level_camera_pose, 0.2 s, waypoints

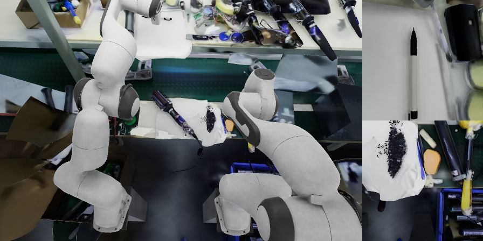R 291 802 477, -1 100 0, 100 1 -2, 78. L -96 576 939, 1 84 54, 10 -54 84, 50. Camera 1119, 1 87 49, 100 -2 0
R573700369499600500600501498078 L476644485501584554510446584050

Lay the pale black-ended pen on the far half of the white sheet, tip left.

L476633475500585553511448584060
